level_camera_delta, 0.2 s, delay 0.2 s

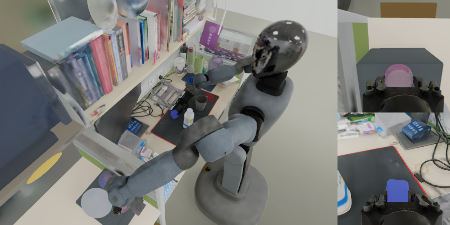R 45 1126 942, -59 67 -45, -61 -1 79, 41. L -211 981 272, -19 97 12, -54 0 -84, 61. Camera 1158, 0 76 65, 100 0 0

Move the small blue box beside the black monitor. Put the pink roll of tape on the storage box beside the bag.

R499500502500501499527 L500500500500500500459
